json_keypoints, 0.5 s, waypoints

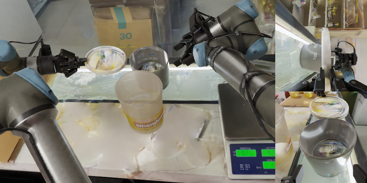R 798 139 134, -8 82 -57, 99 10 0, 88. L 759 500 143, 35 -92 -18, 6 -17 98, 12. Camera -18 10 841, 65 25 -72, 18 -97 -16
{"right": {"points": [807.5, 41.3, 202.3, 744.1, 133.9, 133.8, 851.1, 144.8, 133.9]}, "left": {"points": [717.3, 610.7, 164.6, 760.0, 497.6, 158.7, 758.0, 502.9, 127.3]}}

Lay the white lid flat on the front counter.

{"right": {"points": [807.3, 41.4, 202.3, 744.0, 134.1, 133.7, 851.0, 144.8, 133.8]}, "left": {"points": [719.0, 612.6, 117.2, 761.1, 504.8, 84.1, 758.6, 511.4, 65.4]}}
